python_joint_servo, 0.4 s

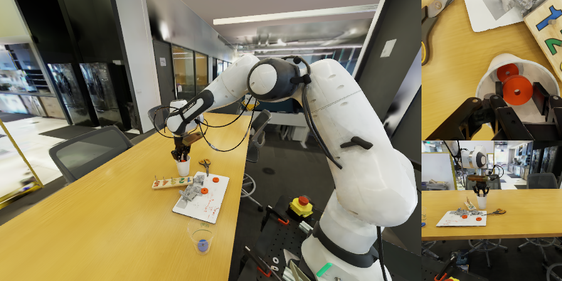R joints -8 39 11 -89 -8 128 -4, 703 16 92, -1 2 -100, -17 99 2, 37. Camera 106 448 565, 60 -68 -43, -75 -66 0
arm.servo_j([-0.139, 0.689, 0.191, -1.556, -0.139, 2.241, -0.073])
arm.gripper.move(0.037)

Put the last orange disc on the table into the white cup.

arm.servo_j([-0.129, 0.697, 0.176, -1.575, -0.162, 2.279, -0.059])
arm.gripper.move(0.000)
